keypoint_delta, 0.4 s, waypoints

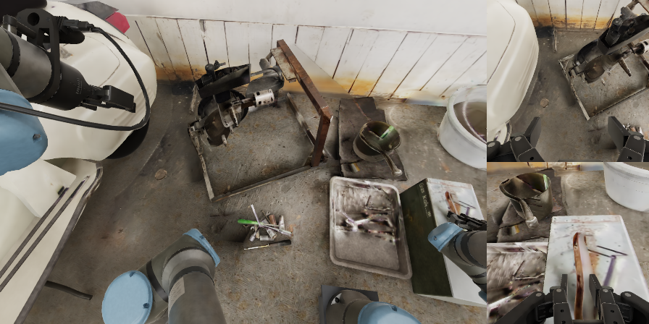R 686 734 185, 14 76 64, 98 1 -21, 33. L -305 323 335, 4 87 49, 99 2 -11, 88. Camera 939, -5 87 50, 100 5 0

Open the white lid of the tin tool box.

R501504503505499500496499502
